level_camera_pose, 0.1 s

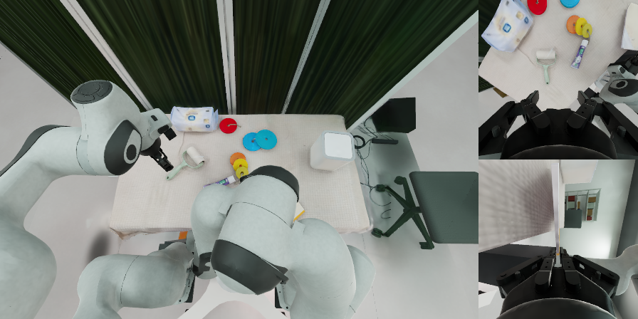R 123 842 -25, 98 20 3, 20 -98 1, 8. L -264 590 235, 1 100 -1, 65 -1 -76, 85. Camera 889, 0 93 36, 100 0 0
R531710244598520503520402501008 L434647309501600499565499424085

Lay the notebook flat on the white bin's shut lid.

R531710243598520503520402501000
